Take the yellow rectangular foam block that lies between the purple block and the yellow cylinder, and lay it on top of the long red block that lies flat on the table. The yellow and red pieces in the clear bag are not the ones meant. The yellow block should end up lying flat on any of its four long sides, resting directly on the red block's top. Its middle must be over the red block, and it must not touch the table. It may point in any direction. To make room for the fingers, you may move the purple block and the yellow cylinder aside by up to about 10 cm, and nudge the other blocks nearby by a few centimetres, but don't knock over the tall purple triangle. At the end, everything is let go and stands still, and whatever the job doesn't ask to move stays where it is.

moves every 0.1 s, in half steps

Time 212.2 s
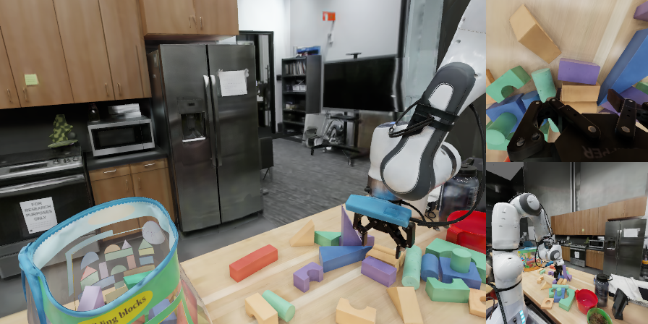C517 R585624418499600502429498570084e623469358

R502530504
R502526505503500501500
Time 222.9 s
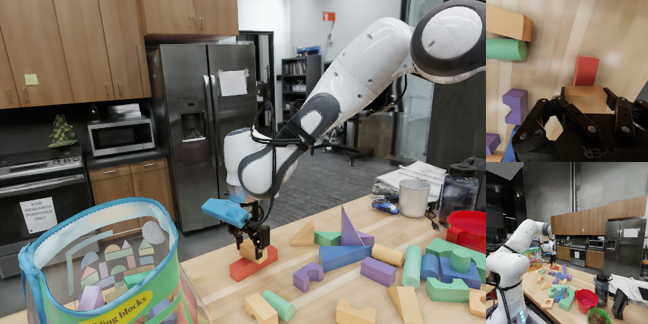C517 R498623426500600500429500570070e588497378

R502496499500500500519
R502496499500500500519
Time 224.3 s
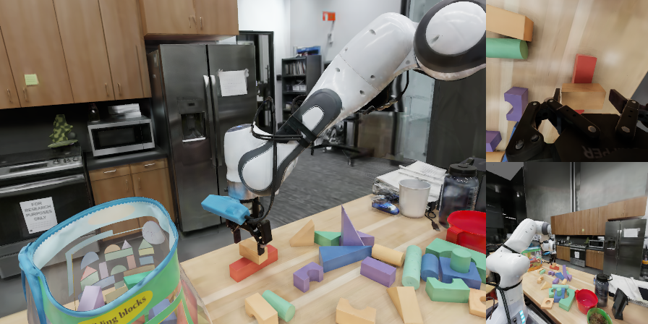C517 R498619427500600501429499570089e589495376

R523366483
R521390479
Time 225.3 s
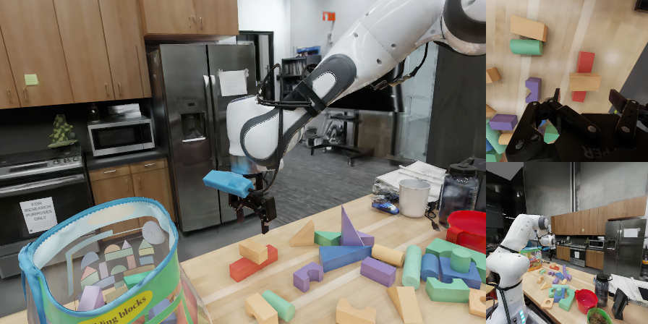C517 R501603424500600500429500571089e595486371

R494502501
R493502503
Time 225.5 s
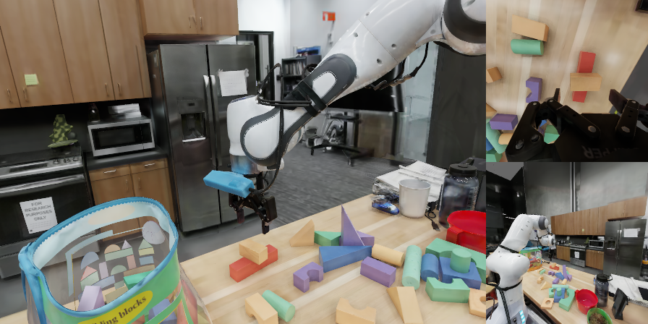C517 R501603424500600500429500570089e595487371

R493500503
R493500503
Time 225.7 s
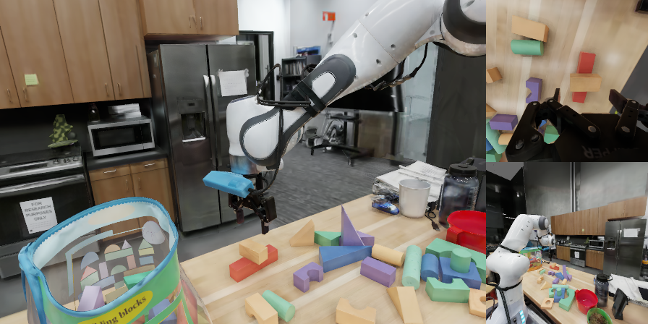C517 R501604424500600500429501570089e595487371

R495500504
R497500503
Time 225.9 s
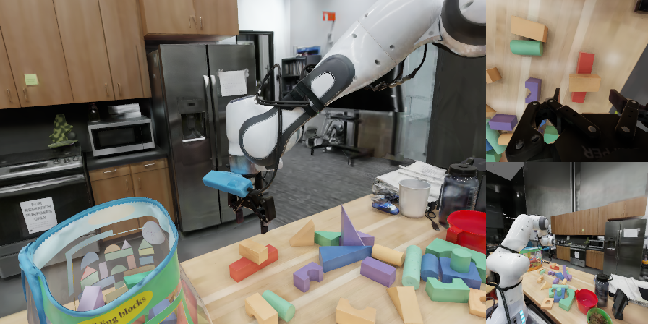C517 R501604424500600499429501570089e595487372

hold
hold
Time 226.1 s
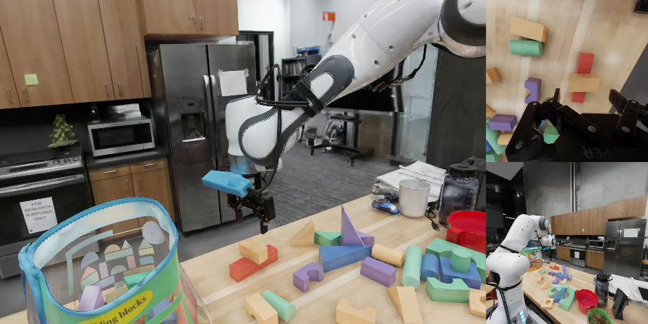C517 R501604425500600499429501571089e595487372

hold
hold
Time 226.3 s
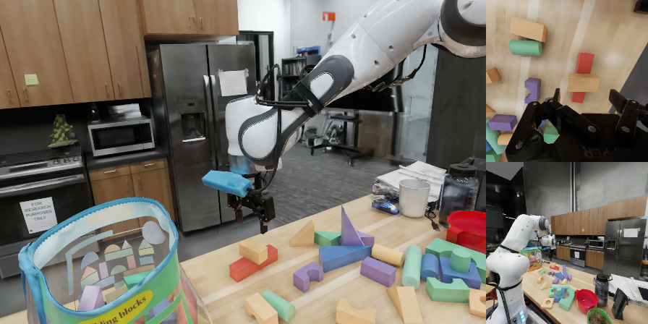C517 R500604425500600499429501571089e595487372

hold
hold
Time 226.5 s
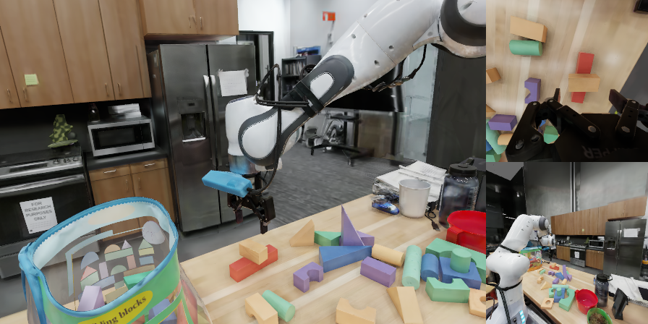C517 R500604425500600499429501571089e595487372

hold
hold
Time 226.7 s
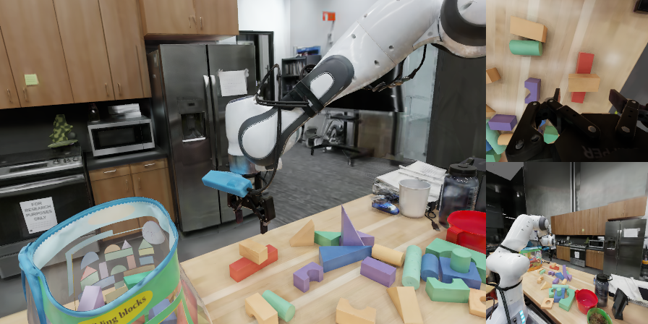C517 R500604425500600499429501571089e595487372

hold
hold
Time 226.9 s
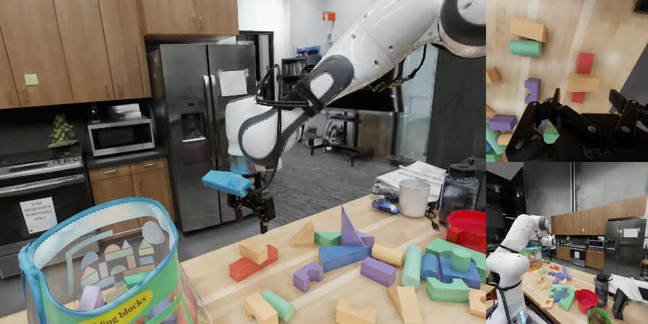C517 R500604425500600499429501571089e595487372

hold
hold
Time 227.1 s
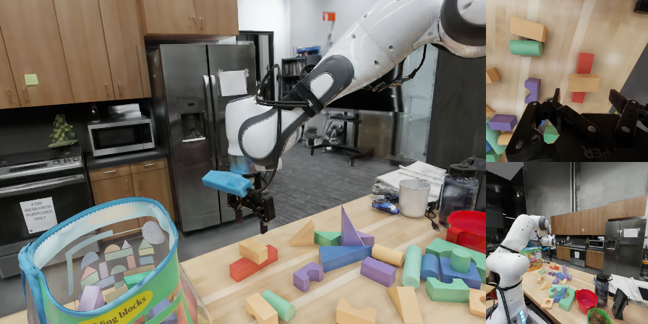C517 R500604425500600499429501571089e595487372

hold
hold
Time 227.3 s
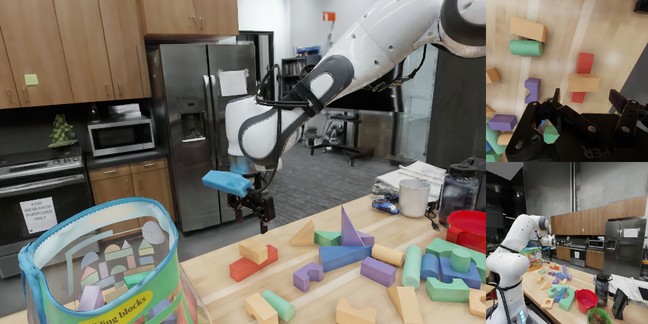C517 R500604425500600499429501571089e595487372

done
